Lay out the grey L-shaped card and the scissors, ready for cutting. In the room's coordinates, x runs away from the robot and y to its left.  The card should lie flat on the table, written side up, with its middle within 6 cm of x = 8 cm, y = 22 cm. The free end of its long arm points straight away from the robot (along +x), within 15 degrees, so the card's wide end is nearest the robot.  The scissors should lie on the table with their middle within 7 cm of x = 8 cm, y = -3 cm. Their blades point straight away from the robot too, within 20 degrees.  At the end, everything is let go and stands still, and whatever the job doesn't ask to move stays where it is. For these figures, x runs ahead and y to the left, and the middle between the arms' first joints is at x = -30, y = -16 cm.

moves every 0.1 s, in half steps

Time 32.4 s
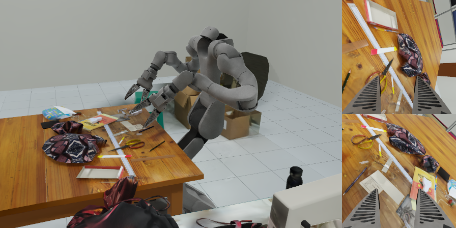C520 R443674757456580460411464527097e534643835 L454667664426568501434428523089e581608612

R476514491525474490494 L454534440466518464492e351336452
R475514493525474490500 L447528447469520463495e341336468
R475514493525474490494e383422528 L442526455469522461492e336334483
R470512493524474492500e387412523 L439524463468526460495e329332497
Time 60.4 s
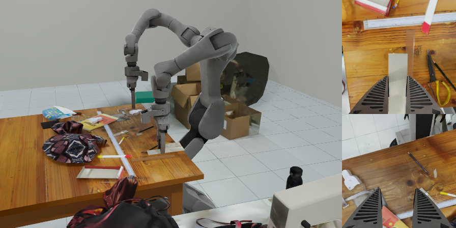C520 R438672753496600504509505401085e469556823 L489691625502600502473499596046e545547615

L523500430500494500500e548524475
L514498456e534520483
L519506454502496501500
L524510441500496500500
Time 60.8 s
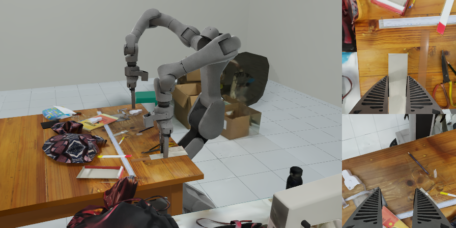C520 R438672753496600504509505401085e469556823 L492692614501600502470498595046e551551612

L523510436
L516506457500496500500
L510522478
L506534489500496500500
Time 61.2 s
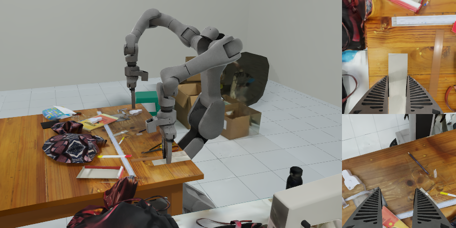C520 R438672753496600504509505401085e469556823 L495695606501600502467498595046e554554610

L503534492
L500528494
L500522494
L500518494500498500500
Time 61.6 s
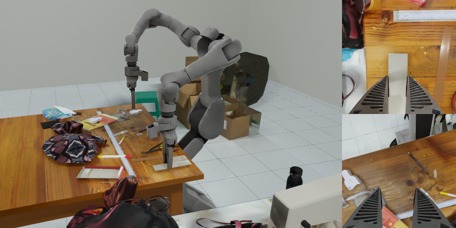C520 R438672753496600504509505401085e469556823 L496700606501600503466498594046e552556610

L498514495
L498512495
L498510495
L498510495
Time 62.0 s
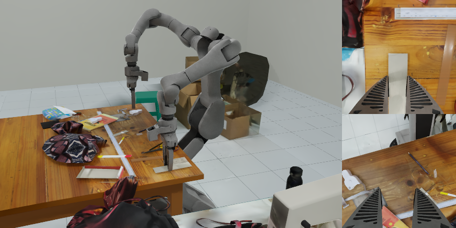C520 R438672753496600504509505401085e469556823 L497703605502600503465498594046e551557610

L496510494
L498506495499498502500
L497502497
Le495496502
